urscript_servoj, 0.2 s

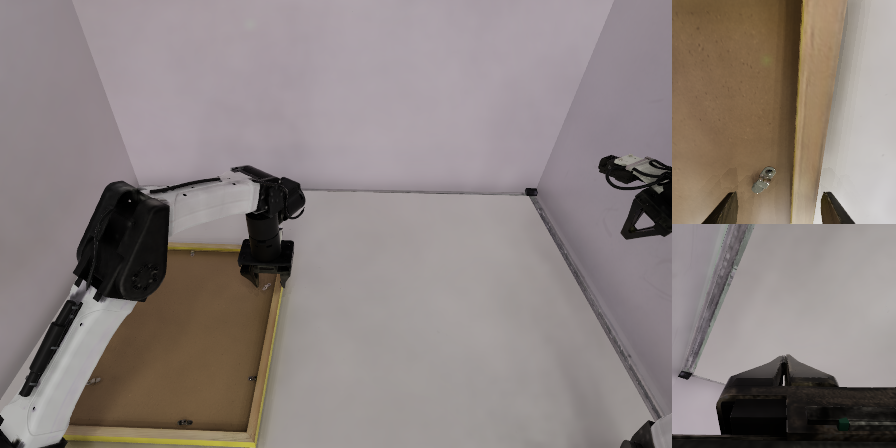R joints -21 95 100 -83 -15 -48, 327 -470 257, 28 17 -95, -50 87 1, 0. L joints -33 142 122 -70 0 -33, 401 138 34, 0 0 -100, -1 -100 0, 52. Camera -168 3 688, 76 0 -65, 1 -100 1
servoj([-0.3578, 1.6549, 1.7452, -1.4481, -0.2664, -0.8405]) # right
rq_move(255) # right
servoj([-0.5829, 2.4761, 2.1266, -1.2159, -0.0015, -0.5684]) # left
rq_move(110) # left

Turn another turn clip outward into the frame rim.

servoj([-0.5886, 2.4956, 2.1109, -1.1990, 0.0002, -0.5664]) # left
rq_move(147) # left
